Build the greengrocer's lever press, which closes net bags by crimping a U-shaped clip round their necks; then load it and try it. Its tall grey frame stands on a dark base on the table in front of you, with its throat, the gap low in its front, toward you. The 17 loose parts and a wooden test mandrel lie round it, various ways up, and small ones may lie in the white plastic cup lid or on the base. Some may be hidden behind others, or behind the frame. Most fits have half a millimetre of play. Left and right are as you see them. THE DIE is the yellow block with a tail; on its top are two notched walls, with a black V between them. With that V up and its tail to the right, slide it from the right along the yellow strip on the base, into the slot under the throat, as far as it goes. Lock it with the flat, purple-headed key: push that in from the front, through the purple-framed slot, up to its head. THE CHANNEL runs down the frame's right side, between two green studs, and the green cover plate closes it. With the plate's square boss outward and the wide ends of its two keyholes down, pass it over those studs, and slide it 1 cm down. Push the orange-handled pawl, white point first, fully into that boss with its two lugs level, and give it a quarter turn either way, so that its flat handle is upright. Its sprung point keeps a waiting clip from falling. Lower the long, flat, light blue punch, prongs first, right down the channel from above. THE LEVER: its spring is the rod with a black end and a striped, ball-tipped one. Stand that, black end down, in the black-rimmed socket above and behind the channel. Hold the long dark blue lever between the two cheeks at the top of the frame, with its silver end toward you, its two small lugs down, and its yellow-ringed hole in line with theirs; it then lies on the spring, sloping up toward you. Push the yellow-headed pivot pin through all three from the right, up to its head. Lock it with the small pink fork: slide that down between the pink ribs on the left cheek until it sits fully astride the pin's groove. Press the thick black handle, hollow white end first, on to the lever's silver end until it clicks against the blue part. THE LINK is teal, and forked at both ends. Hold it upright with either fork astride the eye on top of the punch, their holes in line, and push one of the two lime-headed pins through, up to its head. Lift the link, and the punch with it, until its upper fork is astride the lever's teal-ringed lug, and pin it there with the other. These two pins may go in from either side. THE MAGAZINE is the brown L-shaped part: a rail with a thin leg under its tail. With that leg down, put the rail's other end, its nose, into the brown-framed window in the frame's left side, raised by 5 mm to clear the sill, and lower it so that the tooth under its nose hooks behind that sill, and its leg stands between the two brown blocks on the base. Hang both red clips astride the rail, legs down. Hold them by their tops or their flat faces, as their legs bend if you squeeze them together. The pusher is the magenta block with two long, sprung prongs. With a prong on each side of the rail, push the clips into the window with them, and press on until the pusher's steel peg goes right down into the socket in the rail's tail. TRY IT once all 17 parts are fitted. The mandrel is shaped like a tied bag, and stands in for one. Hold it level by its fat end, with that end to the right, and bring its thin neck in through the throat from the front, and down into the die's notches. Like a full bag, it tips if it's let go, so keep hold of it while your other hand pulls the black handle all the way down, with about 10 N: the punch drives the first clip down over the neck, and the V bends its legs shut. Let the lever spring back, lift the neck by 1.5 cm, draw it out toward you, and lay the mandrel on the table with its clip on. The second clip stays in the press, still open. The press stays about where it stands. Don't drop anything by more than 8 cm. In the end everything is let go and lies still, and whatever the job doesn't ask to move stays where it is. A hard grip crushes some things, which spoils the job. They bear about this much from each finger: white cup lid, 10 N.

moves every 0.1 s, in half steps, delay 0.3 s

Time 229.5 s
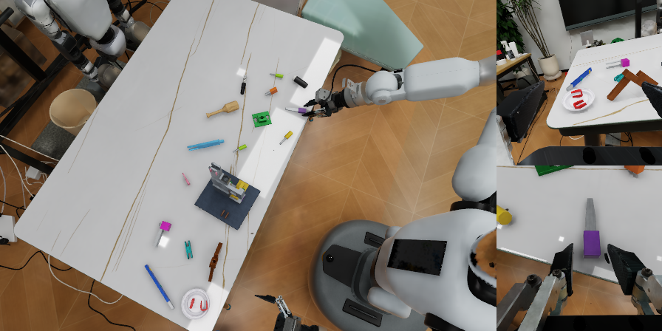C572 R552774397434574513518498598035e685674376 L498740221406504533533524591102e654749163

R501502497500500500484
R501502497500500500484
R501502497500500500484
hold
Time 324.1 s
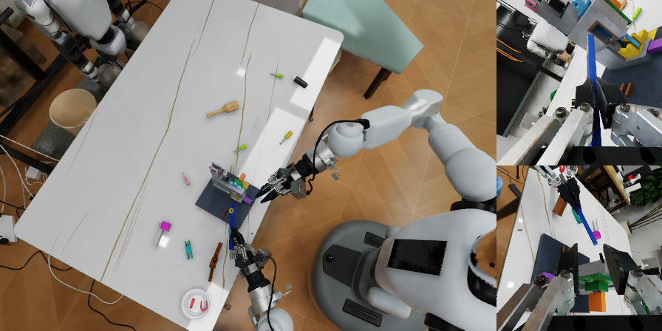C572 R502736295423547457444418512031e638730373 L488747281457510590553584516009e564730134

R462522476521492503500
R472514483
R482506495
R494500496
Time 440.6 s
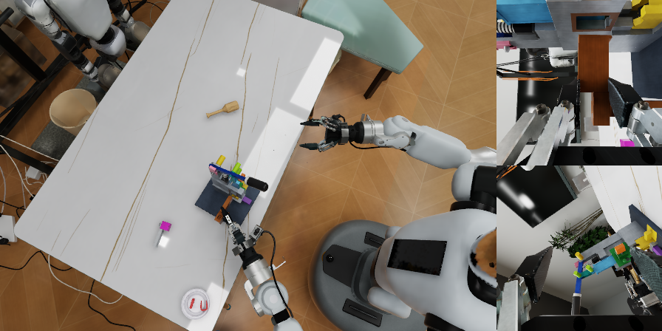C572 R539735354400504497505584447085e703748327 L479749297448503585498600495031e556742149

L501496502
L501496502
L501496502
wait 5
L499498503498502501490
L501496506497504499490
L504498509
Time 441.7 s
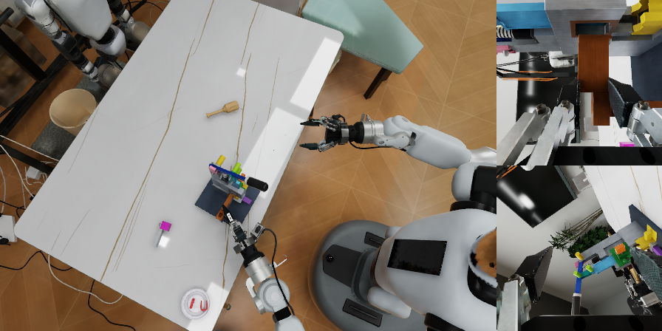C572 R539735354400504497505584447085e703748327 L480748297448503586498600495031e556743150

L505502511
L506502508
L506500508
L507500510
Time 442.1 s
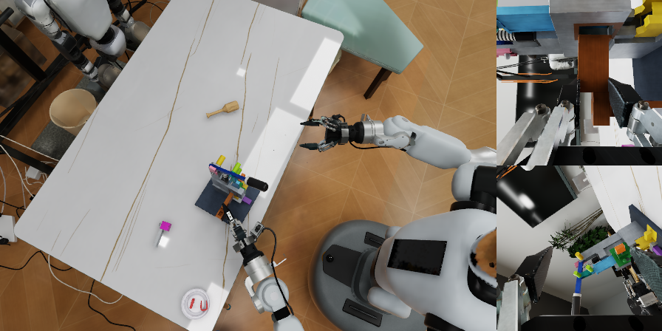C572 R539735354400504497505584447085e703748327 L480747299450504586498600494031e555743151

L507500510
L507500510
L507500510
L506500508
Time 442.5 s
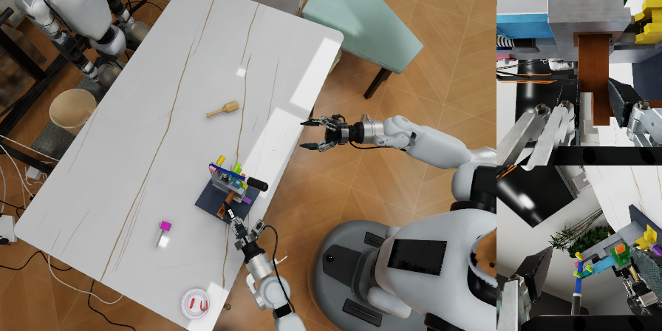C572 R539735354400504497505584447085e703748327 L481747301450504586498600494031e555744152

L504500505
hold
hold
hold
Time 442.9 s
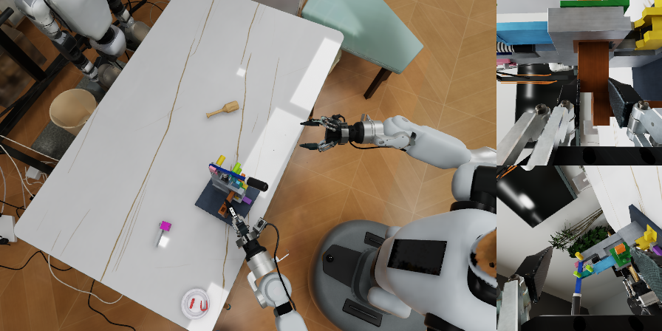C572 R539735354400504497505584447085e703748327 L482748302450504586498600494031e555744152

L501502502502502499490
L501504502504502498490
L500506500505500497490
L500508500
L499508498505500497490
L498510496505500496490
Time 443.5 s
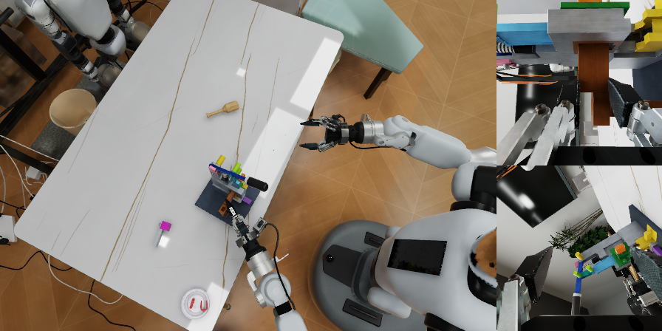C572 R539735354400504497505584447085e703748327 L482748302450502587498600496031e555745153

L498512496
L496514497
L498514496
L498512496
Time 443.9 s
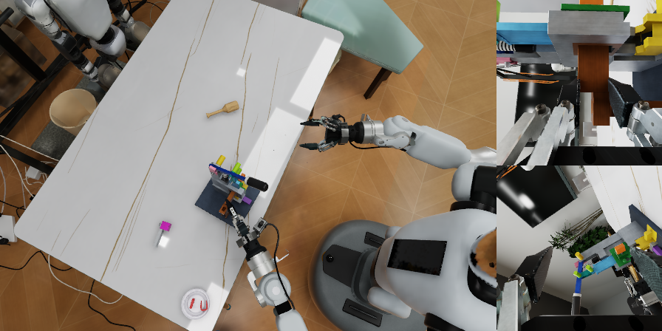C572 R539735354400504497505584447085e703748327 L482748302450500587500600500031e556746153

L498512496
L498512496
L498512496
L496510497
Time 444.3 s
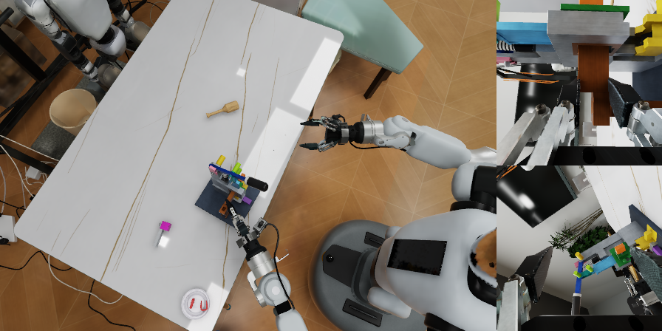C572 R539735354400504497505584447085e703748327 L482748302450500587500600500031e556746153

L496510497
L498510496
L498510496
L500500500500500500490
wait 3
L499504498
L498506496
L498508496499498498490
L497510495
L498512496
L498516496
L498516496
L496516497
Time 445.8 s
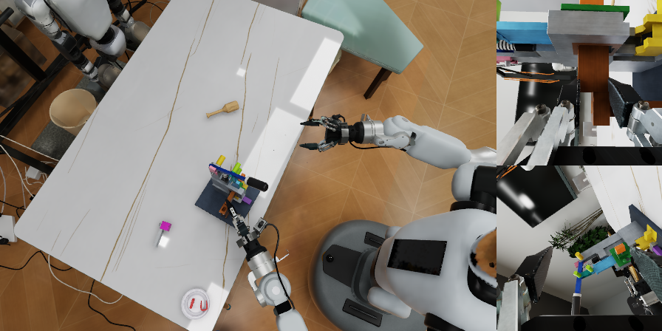C572 R539735354400504497505584447085e703748327 L482748302450499587500600501031e557746153

L496516497
L498514496
L497514495
L497514495
L498514496
L498514496
L496516495495500498490
L495518494494500496490
L495520494494500496490
L494520492494500496490
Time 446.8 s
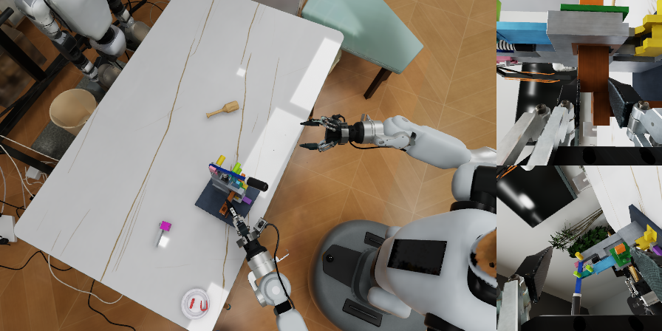C572 R539735354400504497505584447085e703748327 L482748302450499587500600501031e557746153

L494524492494500496490
L494526492
L496526491
L496526491
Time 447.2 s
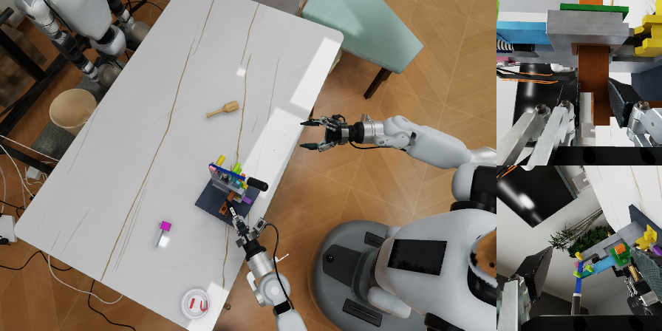C572 R539735354400504497505584447085e703748327 L482749303451501587501600500031e556746153

L494526492
L494526492
L496526491
L496526491
L496526491
L496526491
L493526490494498496490
L492522488492498497490
L490520489492498497490
L491516491494498496490
L491516491495498498490
L496508495
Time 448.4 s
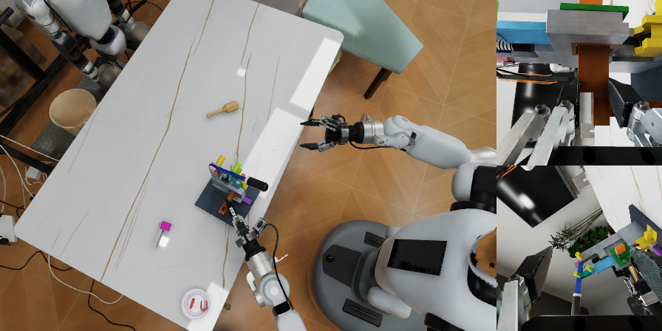C572 R539735354400504497505584447085e703748327 L482749303451502587502600499031e556746153

L496506495
L496506495
L496504495
L497504493
L497504493
L497504495
L497504495
L497504495
L496506495
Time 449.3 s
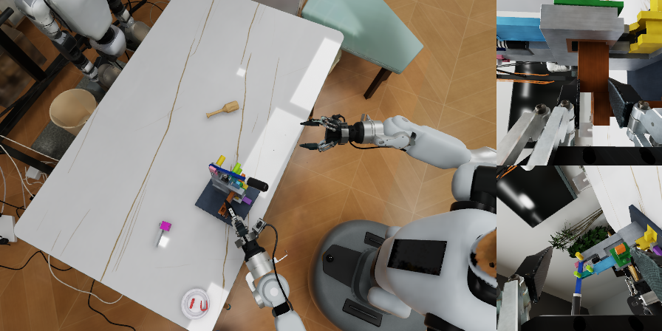C572 R539735354400504497505584447085e703748327 L482750302451504587503600497031e556745153

L496506495
L500500500500500500490
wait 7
L500500500500500500514
L500500500500500500509
L500500500500500500507
L500496500
L500496500
L500496500
L510496484
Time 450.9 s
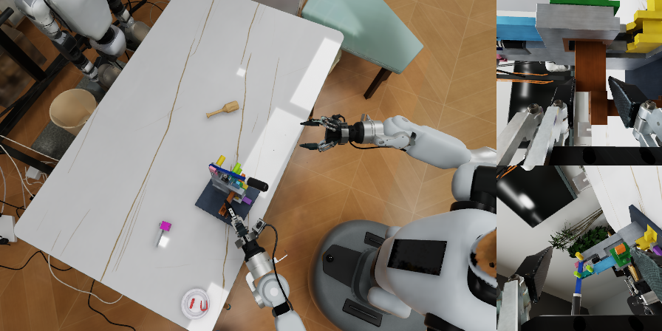C572 R539735354400504497505584447085e703748327 L482750302451504587503600497039e556744151

L518496467
L519498433489494487500
L517496405482488476500
L486492387468480462500
L458486385461478450500
L437462388460476453500
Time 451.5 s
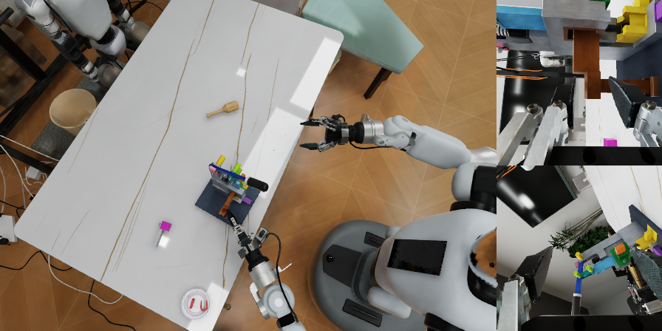C572 R539735354400504497505584447085e703748327 L483752288447516583513599490039e557736143

L432464391460474453500e446464522
L434466394461474452494e430476545
L431464393463472451494
L439470401465474455494
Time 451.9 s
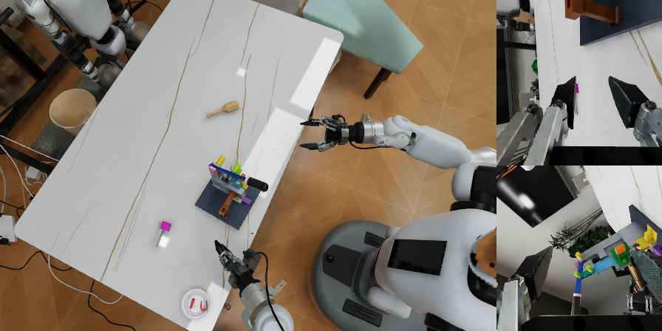C572 R539735354400504497505584447085e703748327 L473750260451565558557574465038e549720140

L445476409468476460500
L456490421471480463500
L463498431475480466500e455370517
L468508433476480469500
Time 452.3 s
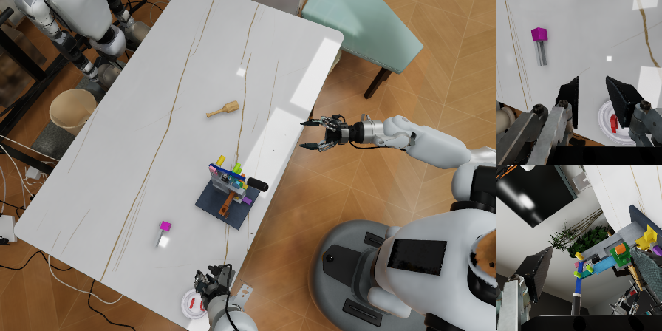C572 R539735354400504497505584447085e703748327 L463746240469590530582542461032e536708149

L467516432475482472500
L474538450476484474500
L479552466478486477500
L486546480487492486500
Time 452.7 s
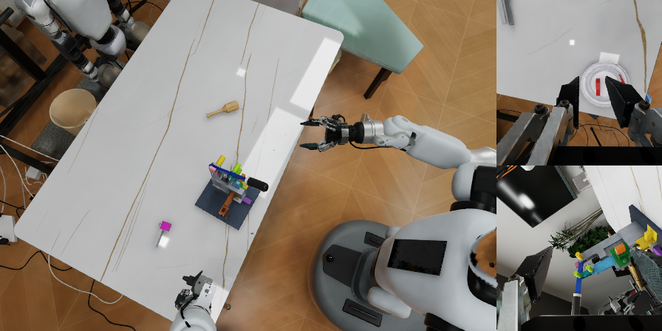C572 R539735354400504497505584447085e703748327 L458749229488599512593516466032e528691156

L491532491496496497500
L496514500e501484502
L503508501e501480502
L497496499
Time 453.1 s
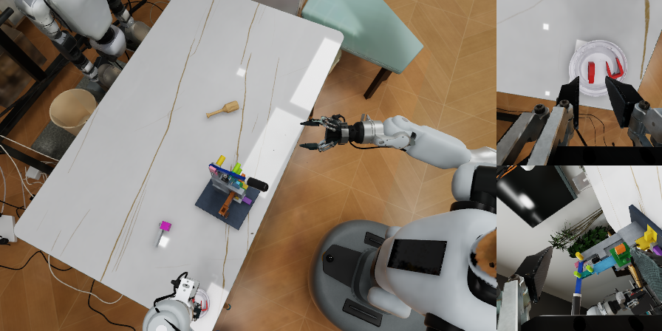C572 R539735354400504497505584447085e703748327 L456757225496600504595506471032e525682162

hold
hold
hold
hold
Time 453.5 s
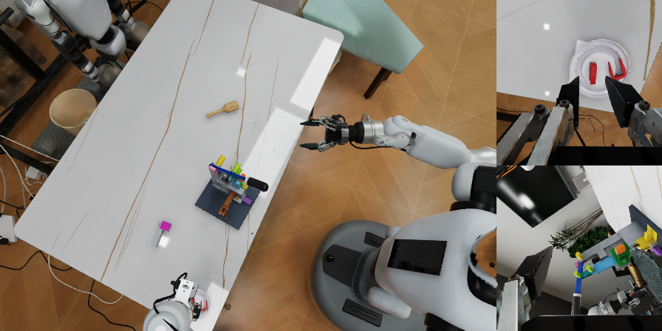C572 R539735354400504497505584447085e703748327 L456758225495600504596506471032e525681161

L503512505496500502500
L505524506494498505500
L510536506492498506500
L511544504491500504500e498486505
L507538501495500503500e499482507
L502526499
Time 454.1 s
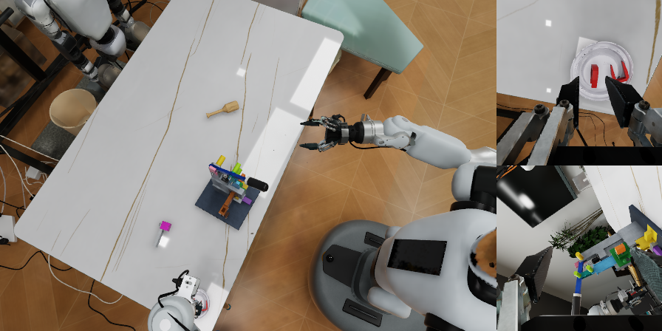C572 R539735354400504497505584447085e703748327 L457762226492600500596508472032e525680162

L497518499
L499518498
L499512498500500500469e500490504
L500506500500500500469e500488504
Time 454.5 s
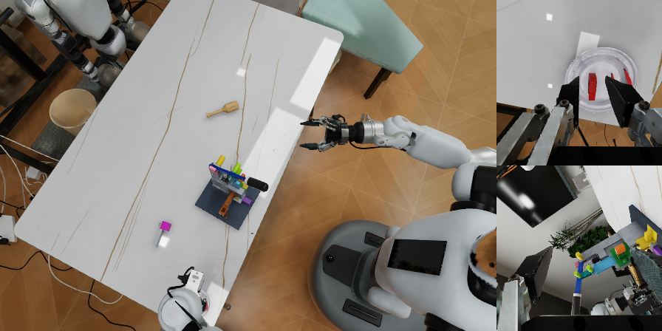C572 R539735354400504497505584447085e703748327 L457767227490600498595509471032e524679163

L499498498498500501480
L498498501500500500494
L500500500500500500494
L499500498500500500494
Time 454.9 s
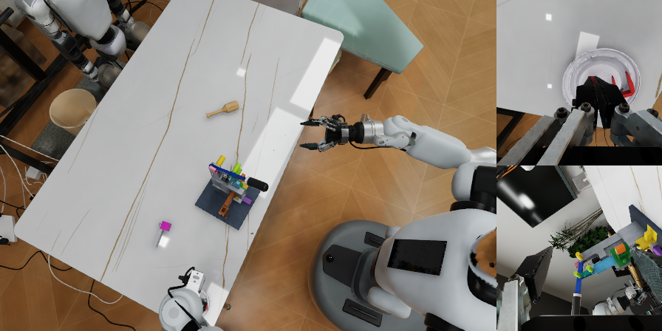C572 R539735354400504497505584447085e703748327 L457769226491600498595508471008e524678163

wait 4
L500482500
L500462500
L497432508521486507494
L499416516541474516494
L511430537552468520494e566518397
L529454570557470521494e567536408
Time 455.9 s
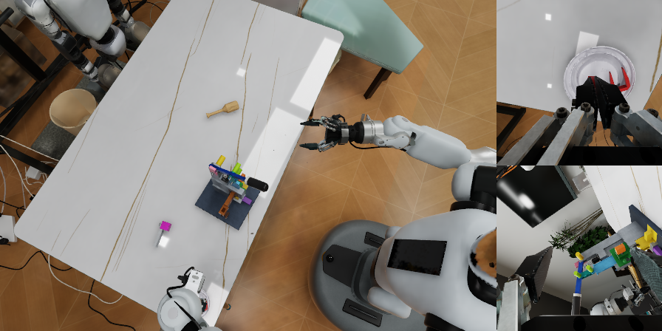C572 R539735354400504497505584447085e703748327 L457762228489599503596511475008e527678158

L543472584551474518494
L545482585545476516494
L550480594541478516494
L555482596540478514494
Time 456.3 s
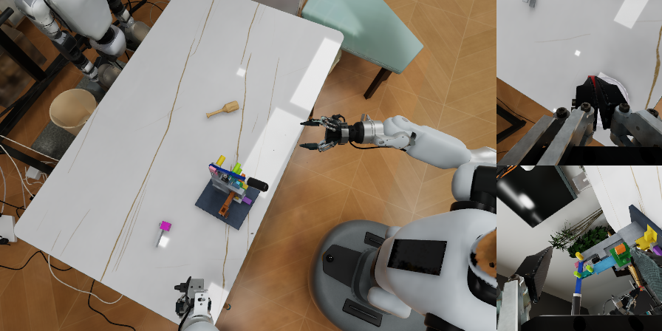C572 R539735354400504497505584447085e703748327 L459750238470588537595529509008e538681143

L559480609543478515494
L562478615545476514494
L566472619545476516494
L570468626545476516494
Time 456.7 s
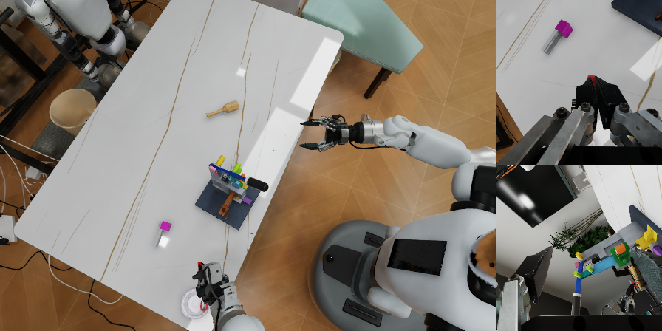C572 R539735354400504497505584447085e703748327 L466744259451568554587534537008e542684138

L572464627550474516494
L569462625552474515494e418582615
L562470610552474515494e426608638
L551474597554470516494
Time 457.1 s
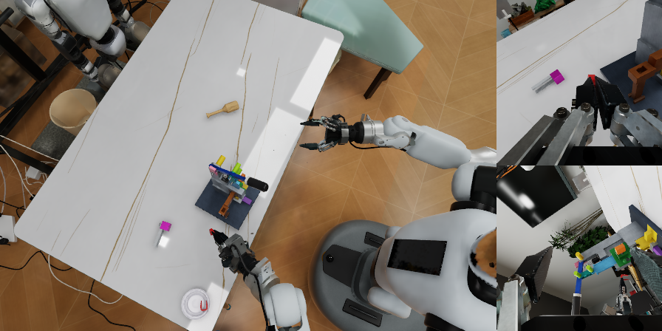C572 R539735354400504497505584447085e703748327 L478734286428534560569524568008e532695152

L529512561544474512494
L514542533532480511494
L497550504513488505494e521586530
L499542503e526566499
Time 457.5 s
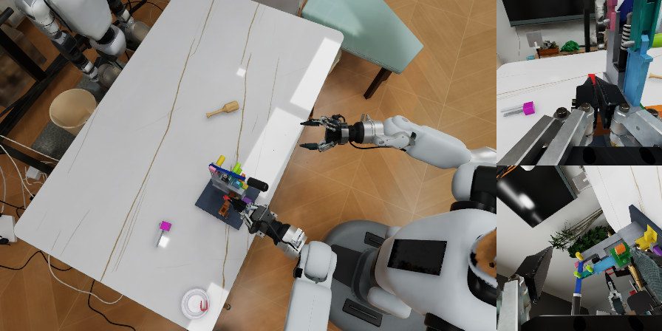C572 R539735354400504497505584447085e703748327 L487729303416506554555505584008e523711172

L492518493
L496506497
hold
hold
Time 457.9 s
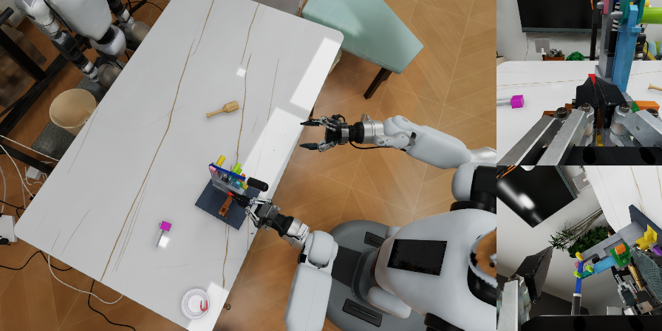C572 R539735354400504497505584447085e703748327 L487737304413501550550500587008e525724180

hold
L496502497
L496504497501498502494
L496506497e513526496
L499510498e519532493
L500510500
L500508500
